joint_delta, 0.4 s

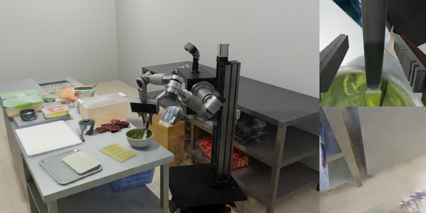R joints 66 -70 -68 -138 28 64 3, 408 -404 -56, 81 -1 -59, -3 -100 -2, 92. L joints -42 64 28 -102 -146 65 58, 416 160 102, -16 -36 -92, -91 42 0, 39. Torso joints 444. Base. Camera 646 1907 846, -16 -93 -34, -99 17 0

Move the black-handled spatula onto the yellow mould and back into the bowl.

L501500501496502496499461 B500500500
